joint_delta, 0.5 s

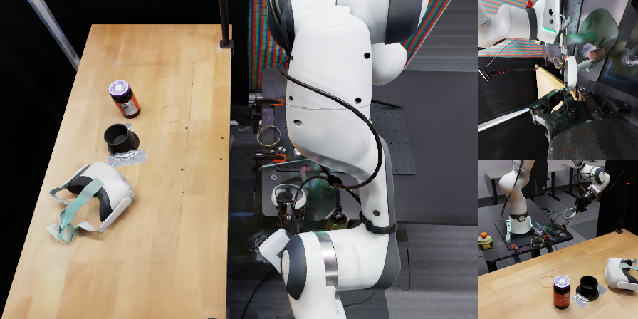R joints 48 30 34 -113 -28 79 87, 152 343 156, 15 -82 -55, -8 55 -83, 17. Camera 237 600 904, 3 -45 -89, -100 -6 -1

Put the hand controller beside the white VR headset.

R388382496422485636366483
